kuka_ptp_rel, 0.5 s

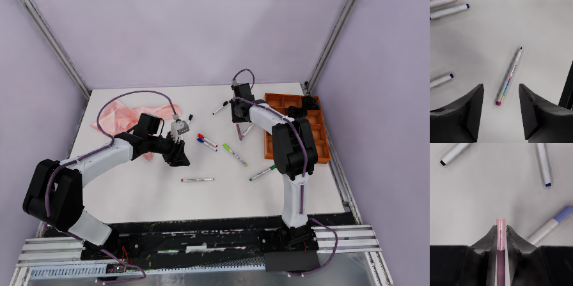R joints 16 120 90 -19 5 8, 509 -165 64, 64 11 -76, 13 -99 -4, 12. L joints -26 92 58 -18 40 15, 289 52 108, 14 -79 -60, -85 -41 34, 44. Camera -126 -48 864, 54 -2 -84, -4 -100 0

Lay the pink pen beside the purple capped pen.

R: PTP_REL {A1 5.03, A2 -9.44, A3 -15.28, A4 12.44, A5 2.62, A6 20.42}
R: GRIP(0.0)
L: PTP_REL {A1 5.61, A2 0.91, A3 -0.39, A4 7.15, A5 4.23, A6 -19.97}
L: GRIP(44.1)
